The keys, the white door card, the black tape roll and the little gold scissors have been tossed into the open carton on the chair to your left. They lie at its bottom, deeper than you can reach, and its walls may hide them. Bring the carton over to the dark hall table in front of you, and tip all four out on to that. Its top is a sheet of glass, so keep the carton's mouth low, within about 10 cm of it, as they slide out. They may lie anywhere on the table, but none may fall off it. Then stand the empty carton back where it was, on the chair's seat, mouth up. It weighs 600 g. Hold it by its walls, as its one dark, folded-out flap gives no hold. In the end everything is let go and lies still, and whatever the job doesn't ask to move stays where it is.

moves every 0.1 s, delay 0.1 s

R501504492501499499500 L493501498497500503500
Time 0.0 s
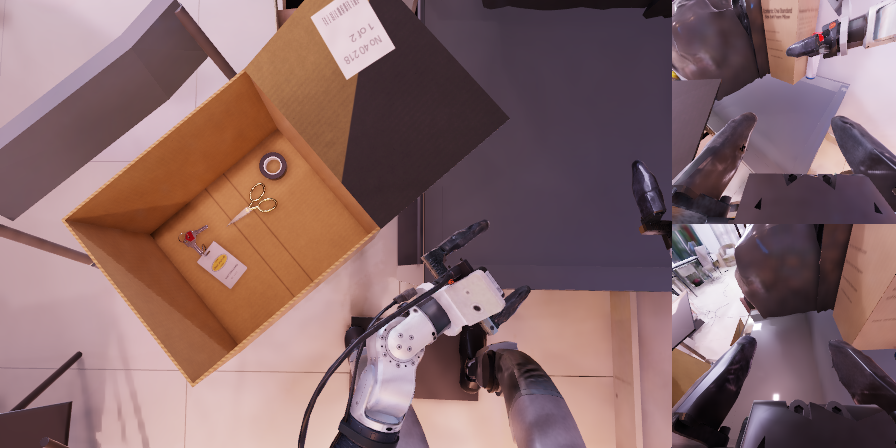C585 R597663280494537593597523498080e593645191 L546664251575535557558507419079e496648182

R503507485501498499500 L486502497495499506500
R504510475503495498500 L474502494491498510495
R505510470504494497500 L466502494489498513495
R504506477504495497500 L473501494491498510500
R504504477505495497500 L474501494491498509500
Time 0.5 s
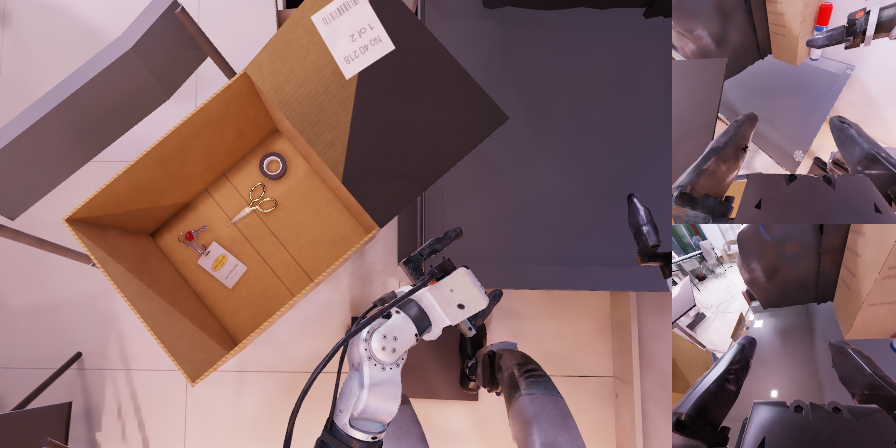C585 R598669270490536593598521502080e594648182 L536666249568551553558507419075e491645183

R505508472505494497500 L469500494490498511500
R505508476504496497500 L472500496491498509500
R505506477505495497500 L472499495491497509495
R506509472505495496500 L468500494489497511495
R506510475503496497500 L471498496492497510500
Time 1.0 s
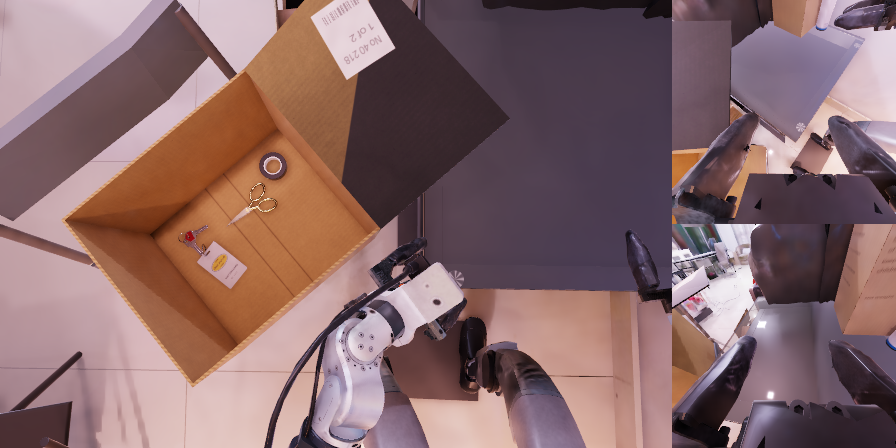C585 R599673259484531594598517511079e596649172 L525667246558568545558505419071e484640185

R506511474503496497500 L471499495491497510500
R507514469503495497500 L467500493489497511500
R508513473502496497500 L471500495491497510500
R509512473502496497500 L471502494490497510494
R510514469503496496500 L466502493489497512494
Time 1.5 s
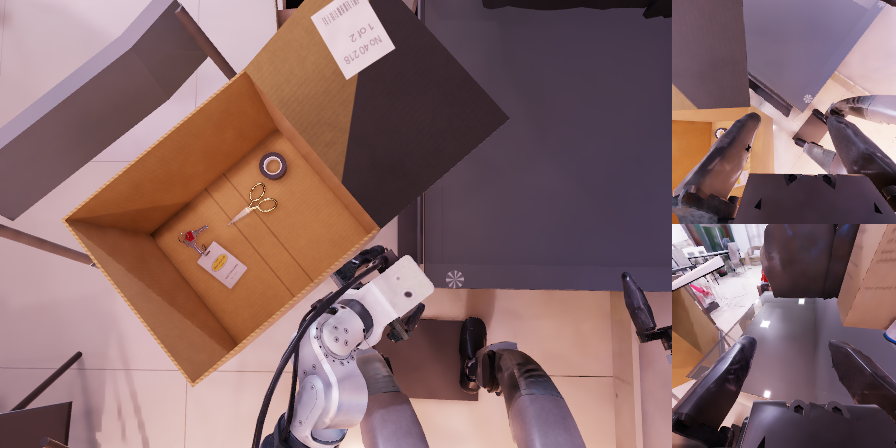C585 R600678248478528594597512519079e596648162 L512667244544582536559504419069e478632188

R510514472502497497500 L469501495492497511500
R510513471502497497500 L469502494491497510500
R511516466502496496500 L465502494490497512500
R511514470501497497500 L468501497492496511500
R511515469502497497500 L469503496491496512495
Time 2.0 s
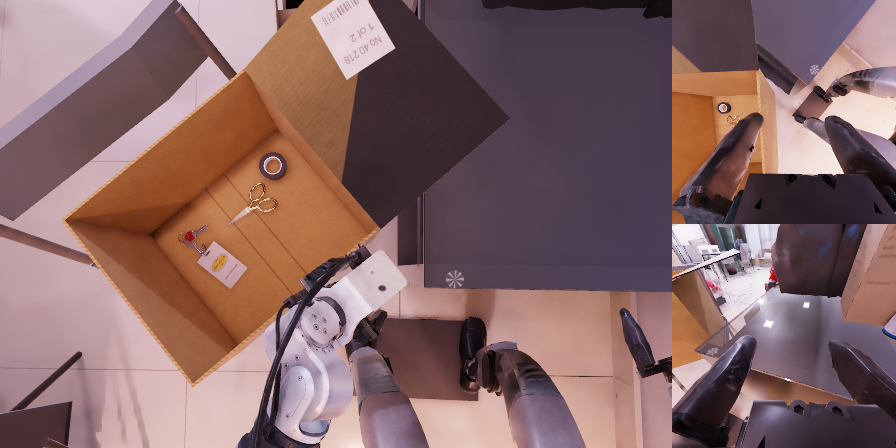C585 R602683236472525593596507527079e597648158 L500668241529593524559502419065e474625190

R511517464502496496500 L465503495490496513495
R512515469501498497500 L467501496492496512500
R511511475501500498500 L468504495491496512500
R510509479501500499500 L468504496491497513500
R509508482 L469502497492497512500
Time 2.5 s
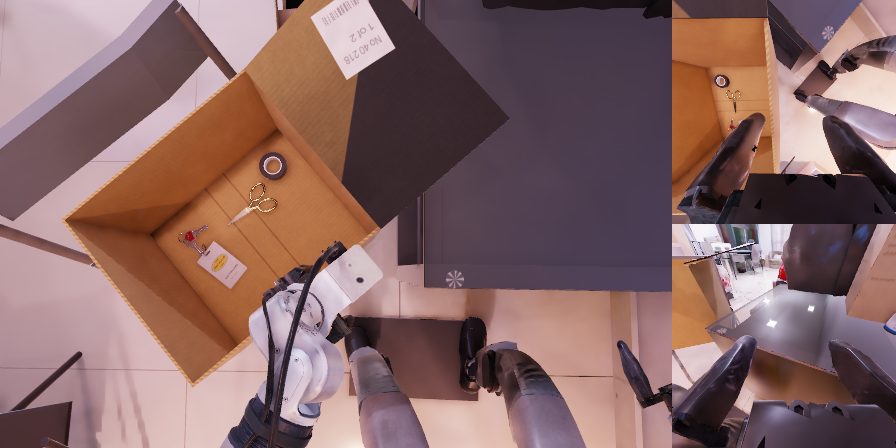C585 R603688226466522591594502534079e598647159 L489670238513599510560501420060e473620193

R509506487 L473503496493496511494
R507504491 L476503497494496510494
R507502494 L477503499495497509500
R507502494 L480502499496497508500
R506502495 L484501500497497507500
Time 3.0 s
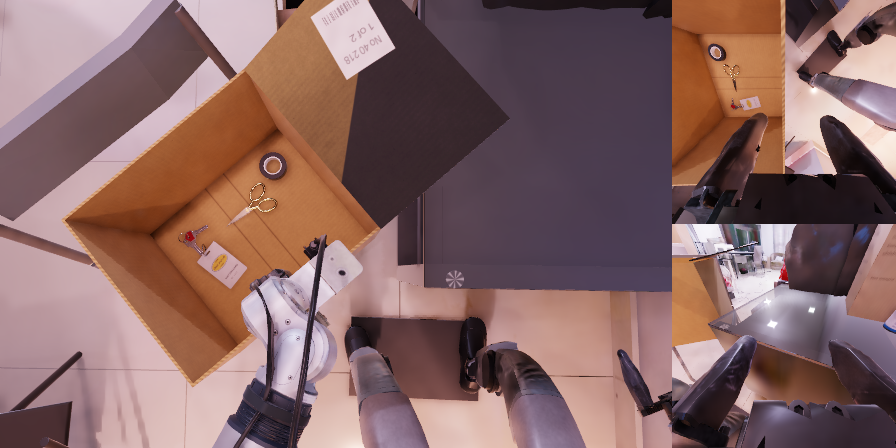C585 R603689223466522591594501535079e598648161 L480673236499600499561500421055e474618196

R506503494498502499500 L488499502499498505500
R505503495 L488499502499497505500e500492505
R503501497 L487499502499497505500e501492505
R502501499 L488501500497497504500
L488502499497497504500
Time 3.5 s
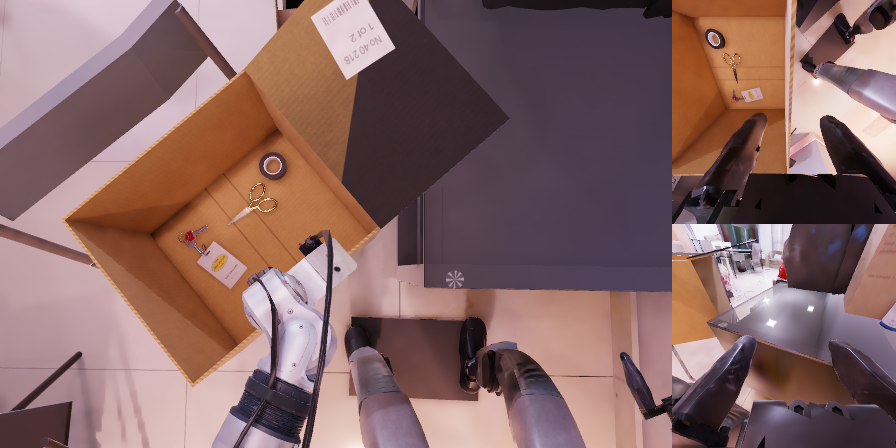C585 R605689222467523592594501534079e598647160 L477674235492599495561501421055e475616198

L491499501499498503500
L492497503501498503500
L494496504502498502500
L494496504502498502500
L494496504503498501500
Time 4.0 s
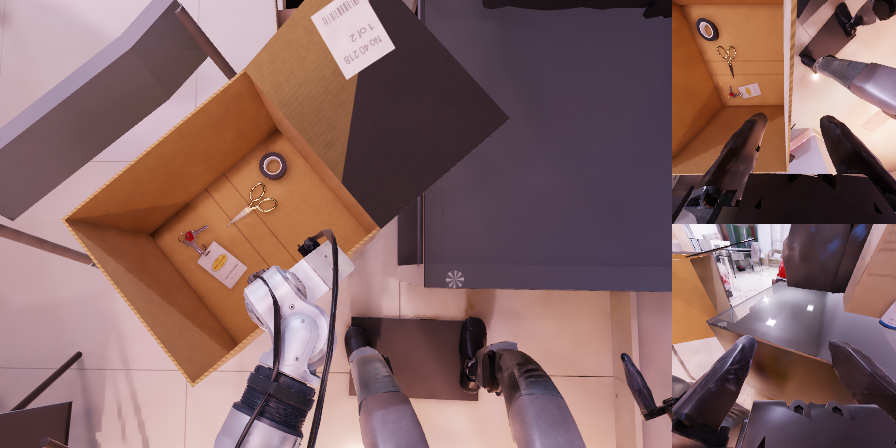C585 R605690222467523592594501533079e598647160 L476675234489599491561499421055e476616199

L494496504503498501500
L496496504502498501500
L497497502
L497498501
hold
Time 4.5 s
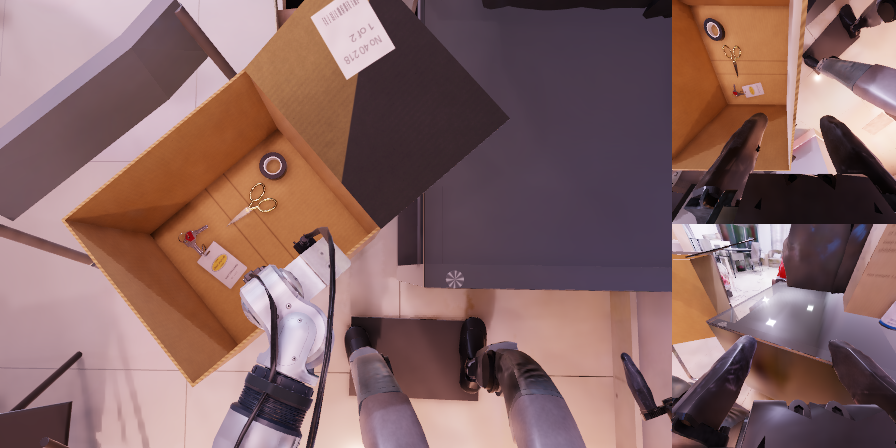C585 R605690222467523592594501533079e599647160 L474674236488599493562502421055e476616199

hold
L500510499
L500520499
L499528499
L499528499
L499525499
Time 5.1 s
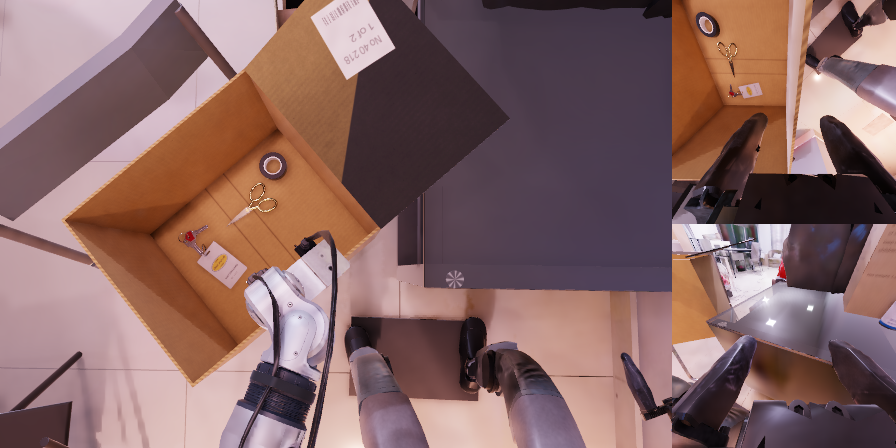C585 R605690222467523592594501533079e599647160 L474681235488599492562502422055e477620199

L499519500
L500515500
L500514499
L501513498
L501511499
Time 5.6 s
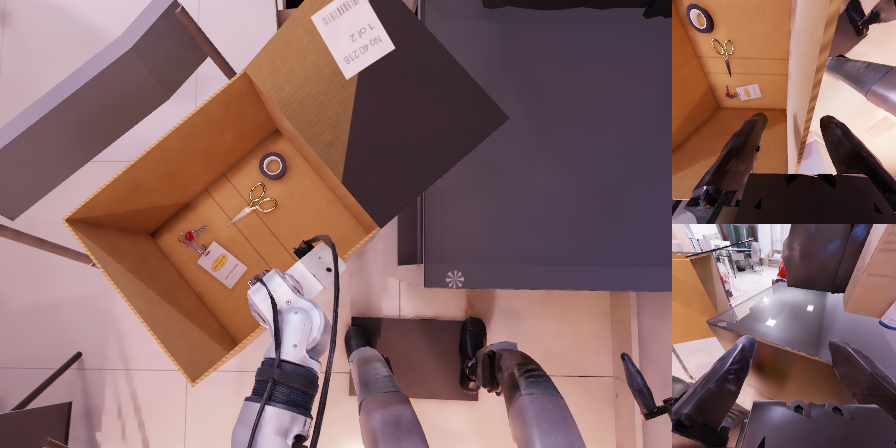C585 R605690222467523592594501533079e599647160 L473689234487599493563502422055e479624199

L501510499
L501508499
L501508498
L501508498
L502507499
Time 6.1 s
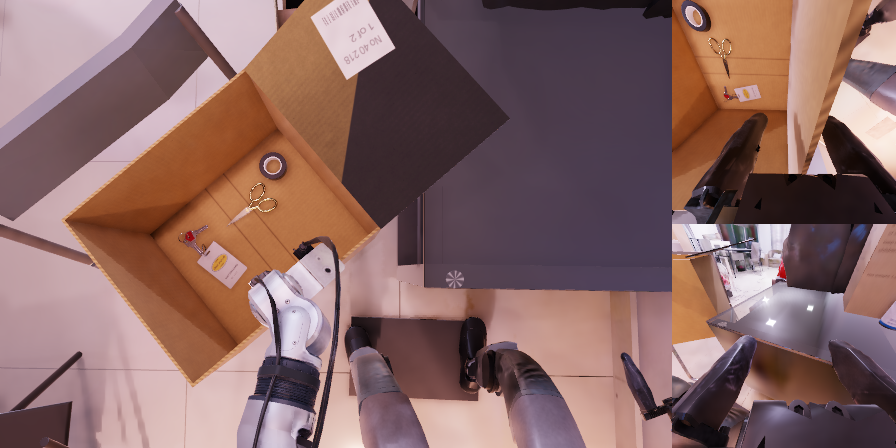C585 R605690222467523592594501533079e599647160 L472692234487599493563503422055e480626200

L502504499500500499460
L502503499500500499460
L503502499500500499461
L503501499500500499480
hold
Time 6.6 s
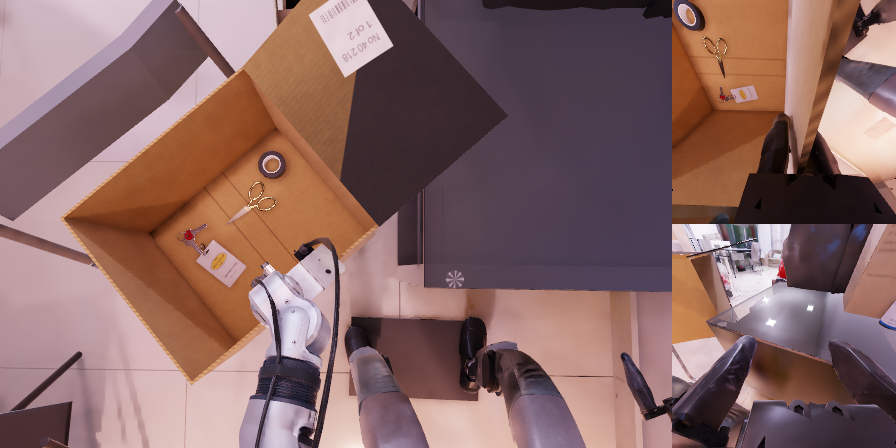C585 R605690222467523592594501533079e599647160 L473693234488599493563502423005e481626200

L503501499
L502501499
L502501499
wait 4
L501493499
L500485500
L499466502501496497497
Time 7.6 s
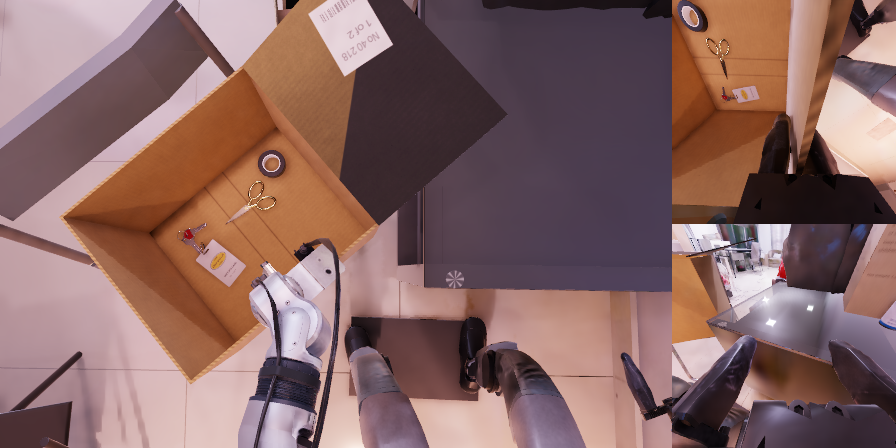C585 R605690222467523592594501533079e599647160 L473692234488599493563502422004e480625199

L495450505503492495497
L492445509507486492497
L488447517512483493497
L487449521515482492497
L490451520514482490497
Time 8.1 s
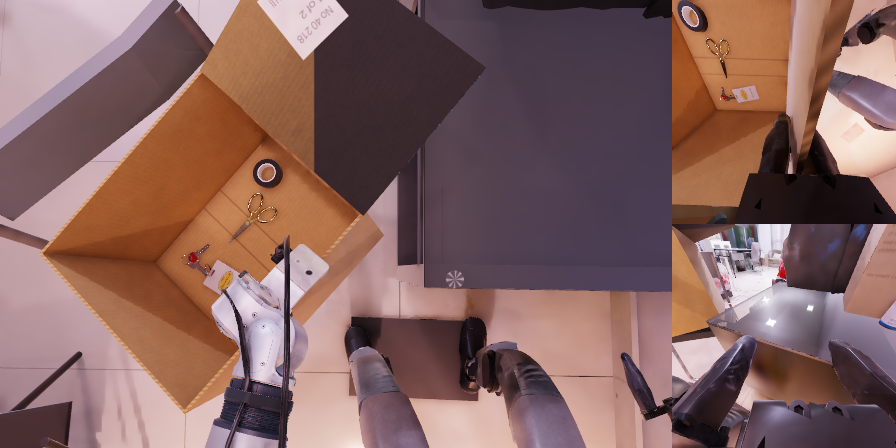C585 R605690222467523592594501533079e599647160 L473676232503600491574492433004e474617196

L493453518514482489497
L494455517514482488497
L494456516514482488497
L494458515513482488497
L495461513512482488497
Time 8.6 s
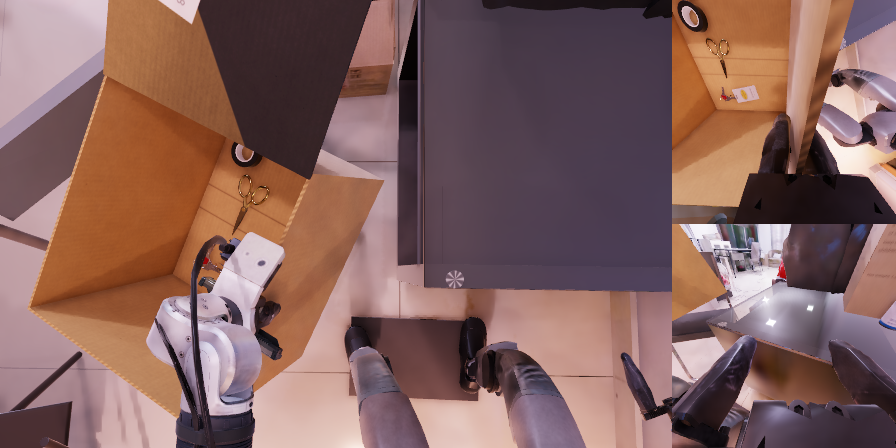C585 R605690222467523592594501533079e599647160 L472660235523597506587482454004e471610193

L495462512511483487497
L494464512511483487497e497482493
L493465512511482487497e497483493
L493468512511482487497
L496470511510483486497
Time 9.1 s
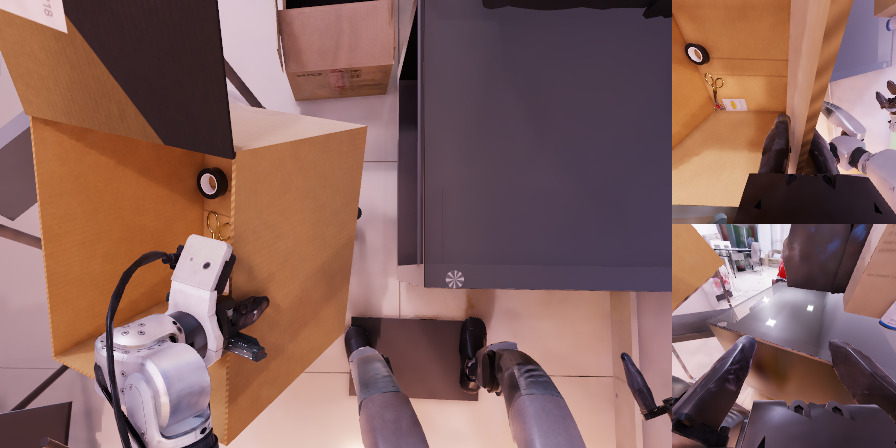C585 R605690222467523592594501533079e599647160 L472649238538590522591467476004e469605191

L497470512510484484497
L496470513511485485497
L496473514511485484497
L498475515511486483497
L501478517512487481497
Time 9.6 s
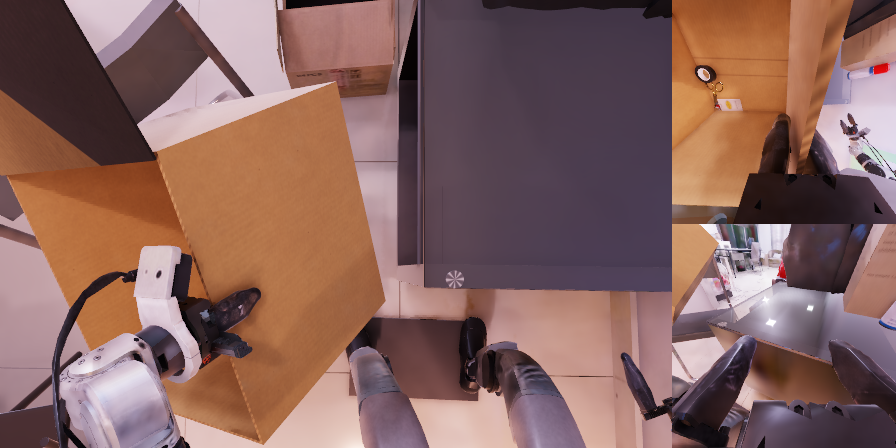C585 R605690222467523592594501533079e599647160 L471642241550578538585448495004e469605190

L502480518512488480497
L504480521513489480497
L506480523514490480497e502502506
L509477528516491480497
L511474532518491480497
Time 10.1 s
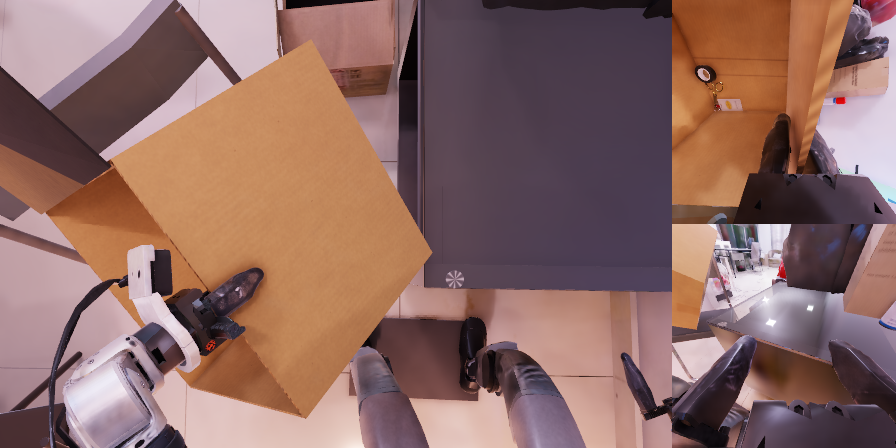C585 R605690222467523592594501533079e599647160 L473642247559561553568427507004e470608193

L514468537520493481497
L515459540521493482497
L511459534519494486497
L512449538520494488497
L514441544521493489497
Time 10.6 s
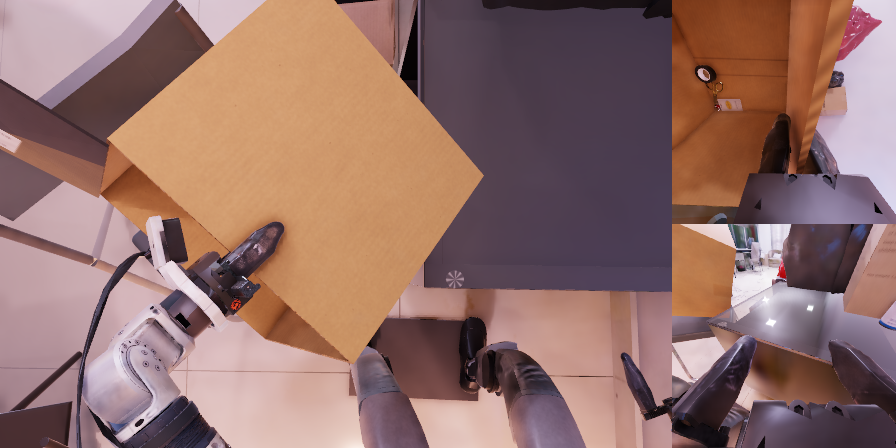C585 R605690222467523592594501533079e599647160 L480637260563540567550414504004e474611199

L519435551519490489497
L522430552518489489497
L521429552513487487497
L518428550510485485497
L507433542508483481497
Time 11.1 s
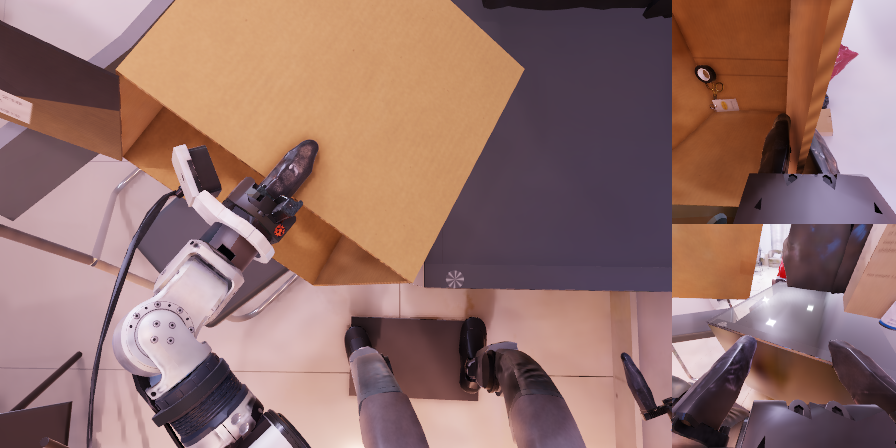C585 R605690222467523592594501533079e599647160 L490625280555532577543410507004e480610207

L499438533507484479497
L493445523506485478497
L491451519505486477497e510498508
L494446513509490475497
L496439510512492474497
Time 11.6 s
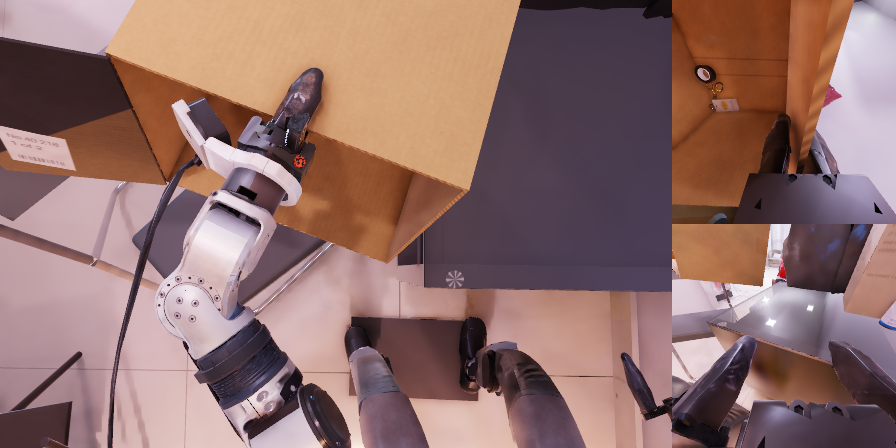C585 R605690222467523592594501533079e599647160 L491616292541530586518405524004e486609212

L498426505518496474497
L500417500522499475497
L499413495525501475497
L498415492525501475497
L496430493520500476497
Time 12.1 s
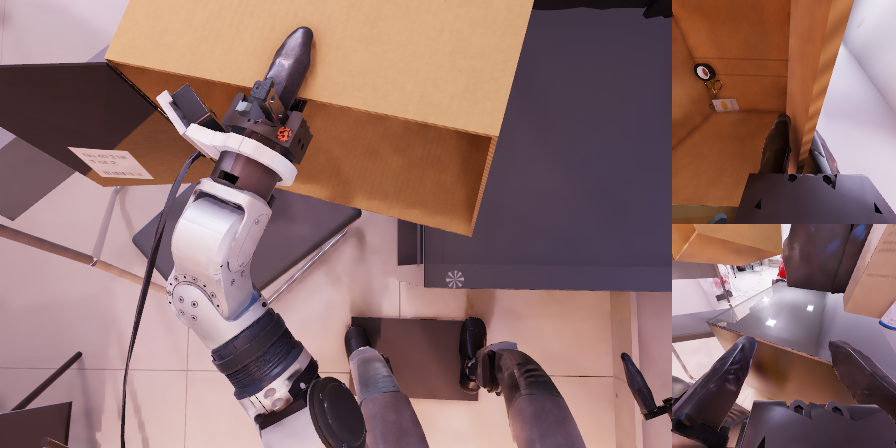C585 R605690222467523592594501533079e599647160 L491601295542511590484403519004e489609214

L492443494516499475497
L491469498508498479497
L492489501502498483497e511498506
L494492501502498488497e509496506
L498499501501499492497
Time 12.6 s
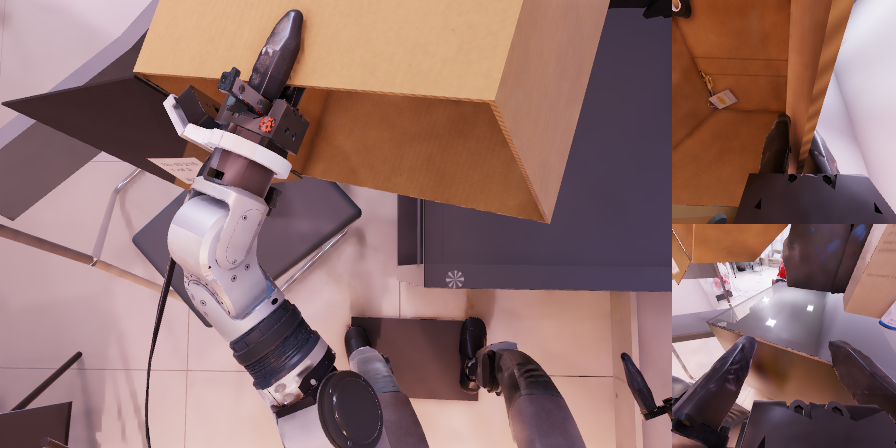C585 R605690222467523592594501533079e599647160 L490598296542502591457412521004e493610216

L502498500503500495497
L503494501505500495497
L503490501505500496497
L503487501506500496497
L505483501508501496497
